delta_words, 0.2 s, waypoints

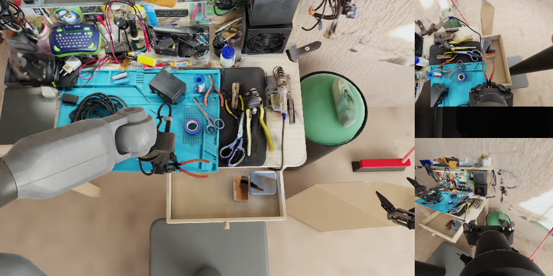R 464 865 129, -32 58 75, 92 -1 39, 89. L -90 954 199, 25 97 -3, -10 -1 -99, 19. Camera 1074, 0 96 28, 100 0 0

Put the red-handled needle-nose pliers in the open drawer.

L right 23 up 32 near 38 cw 9 close 19
